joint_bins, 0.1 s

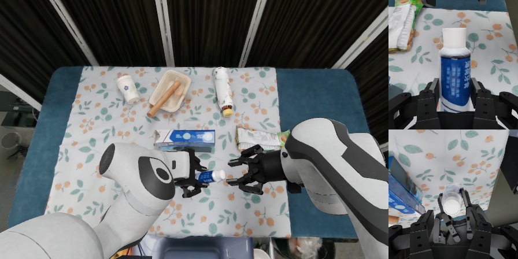R joints -7 -14 1 -154 57 117 15, 368 -130 210, -2 75 -67, -97 14 20, 46. L joints -25 -1 -6 -151 -81 147 83, 364 -45 140, 2 -64 -76, -100 -4 1, 36. Camera 250 -29 847, 36 2 -93, 3 -100 -1

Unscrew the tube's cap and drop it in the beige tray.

129 131 129 128 130 130 126 139 128 128 128 128 128 128 128 0
